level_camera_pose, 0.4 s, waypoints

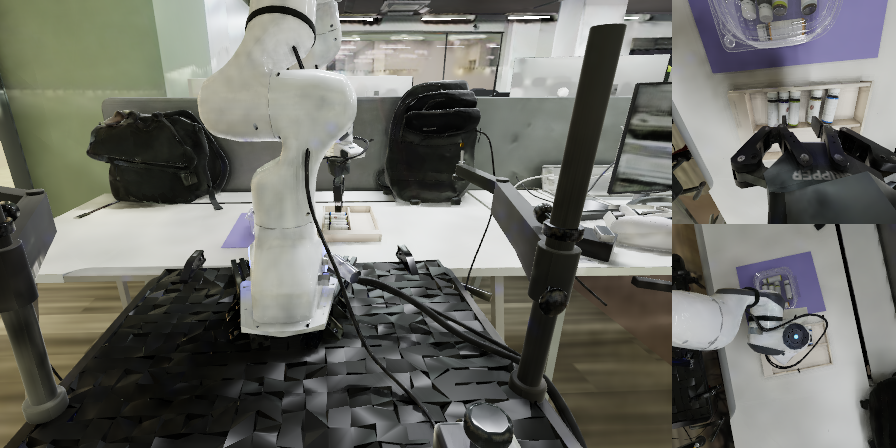R 9 373 1175, -1 100 -1, 8 1 100, 48. Camera 443, 0 35 94, 100 0 0
R502593544499600499508501600048

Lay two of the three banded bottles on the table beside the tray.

R503594545500600499508501600048
